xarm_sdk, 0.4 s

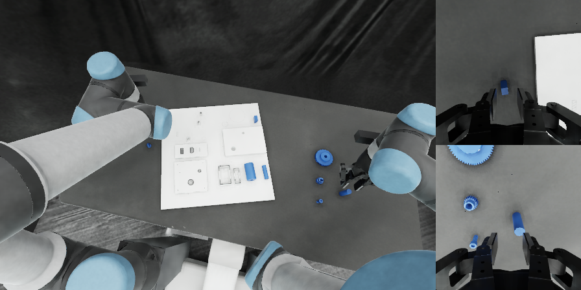R 353 -353 93, -26 -3 -96, -2 -100 4, 31. L 470 353 56, 3 -3 -100, 19 -98 3, 26. Camera 143 26 758, 37 7 -93, 18 -98 0
right.set_servo_cartesian([352.8, -353.3, 93.5, 177.6, 15.1, -1.8])
right.set_gripper_position(309)
left.set_servo_cartesian([470.1, 352.8, 56.4, 178.1, -1.2, 10.8])
left.set_gripper_position(262)

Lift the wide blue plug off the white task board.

right.set_gripper_position(310)
left.set_servo_cartesian([462.2, 337.4, 81.1, 174.7, -5.6, -5.0])
left.set_gripper_position(260)
